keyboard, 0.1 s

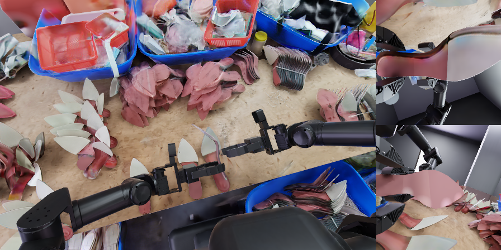R 133 702 207, -96 8 -27, -2 93 37, 70. L 119 717 163, 97 3 23, 11 -92 -37, 51. Camera 856, -1 91 42, 100 1 0

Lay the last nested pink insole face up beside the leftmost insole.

R> d8 i1 l5 z12 L> a10 f6 s4 k2 q1 j4 x15
